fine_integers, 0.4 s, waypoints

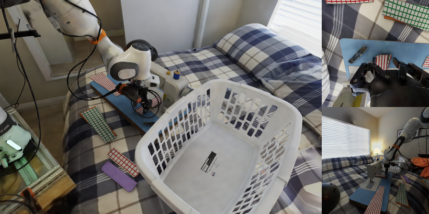R 509 -227 96, -5 5 -100, 0 100 5, 66. Camera 91 -713 732, 55 45 -70, 65 -76 2
50892,-22657,9558,1,-30884,-847,6561

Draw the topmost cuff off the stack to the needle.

51101,-23090,8588,214,-30735,-716,6554
